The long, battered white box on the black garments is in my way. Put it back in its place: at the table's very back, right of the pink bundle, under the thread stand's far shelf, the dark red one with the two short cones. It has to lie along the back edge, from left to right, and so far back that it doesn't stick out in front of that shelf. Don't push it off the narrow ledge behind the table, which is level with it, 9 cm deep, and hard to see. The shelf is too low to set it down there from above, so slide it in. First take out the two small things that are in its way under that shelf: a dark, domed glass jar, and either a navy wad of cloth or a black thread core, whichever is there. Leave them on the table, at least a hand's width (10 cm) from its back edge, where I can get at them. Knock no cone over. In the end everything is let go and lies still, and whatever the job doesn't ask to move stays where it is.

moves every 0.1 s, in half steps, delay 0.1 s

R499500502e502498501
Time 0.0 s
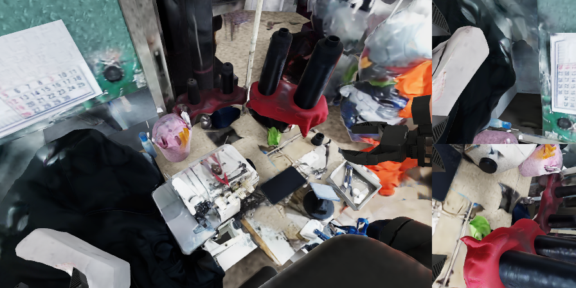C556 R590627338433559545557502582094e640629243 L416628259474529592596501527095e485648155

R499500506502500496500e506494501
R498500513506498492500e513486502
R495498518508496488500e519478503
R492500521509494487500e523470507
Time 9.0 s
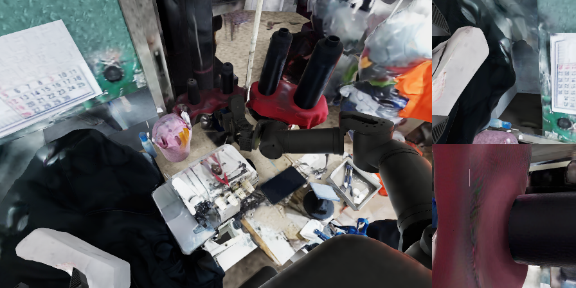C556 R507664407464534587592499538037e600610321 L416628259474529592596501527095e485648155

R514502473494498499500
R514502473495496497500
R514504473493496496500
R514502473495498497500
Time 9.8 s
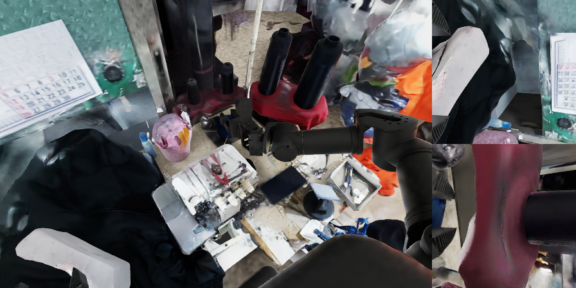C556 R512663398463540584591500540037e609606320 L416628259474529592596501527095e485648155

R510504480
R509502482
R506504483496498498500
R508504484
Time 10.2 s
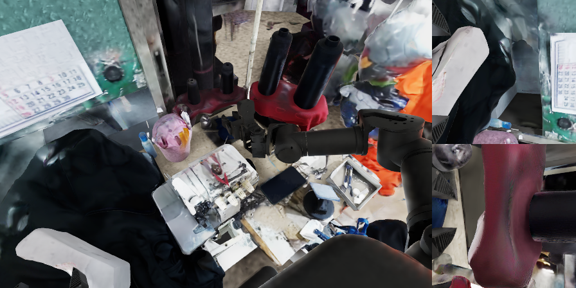C556 R513664395463542583591499541037e611605320 L416628259474529592596501527095e485648155

R508502484496498498500
R507502486
R506502488496498500500
R506502488
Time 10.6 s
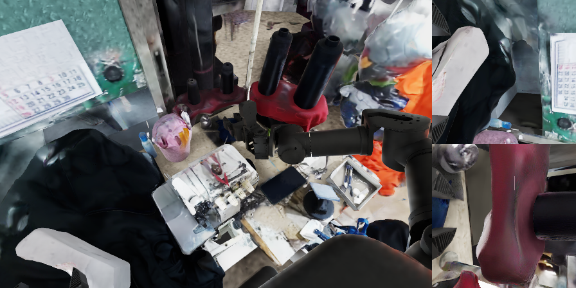C556 R515664393462544582591500542037e613604319 L416628259474529592596501527095e485648155

R505502487
R504502488
R505504491496500498500
R505504491
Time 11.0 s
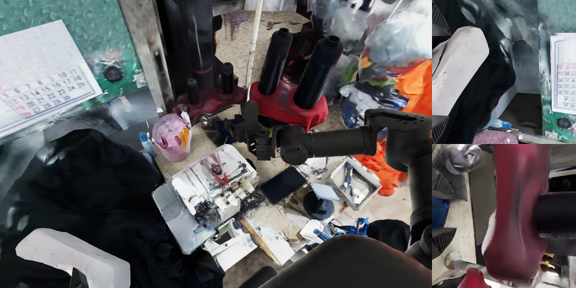C556 R516664391462545581591500542037e614604319 L416628259474529592596501527095e485648155

R504502493
R504500493
R504502493
R504504493498498499500
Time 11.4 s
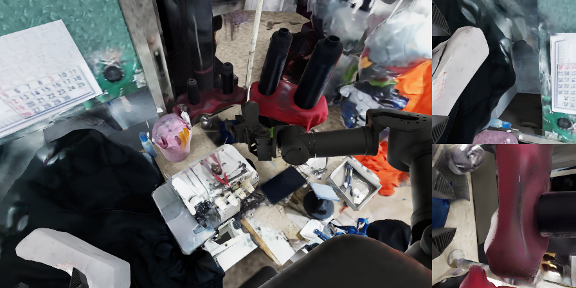C556 R516664390463545581591500542037e615603318 L416628259474529592596501527095e485648155

R504504493
R505502491
R503502490
R502504492
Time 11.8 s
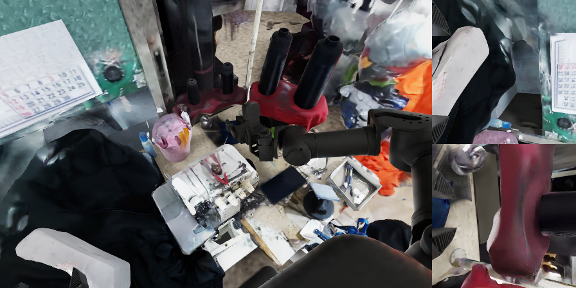C556 R517664389462546580590500543037e616603318 L416628259474529592596501527095e485648155

R502504492498498499500
R504502493
R504502493
R502502492
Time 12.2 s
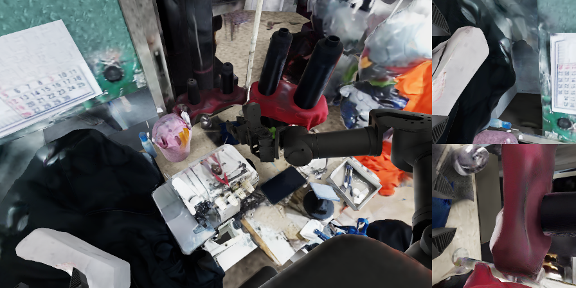C556 R518664388462546580590500543037e617603318 L416628259474529592596501527095e485648155

R501502494
R502502496
R502502496
R502502496
hold
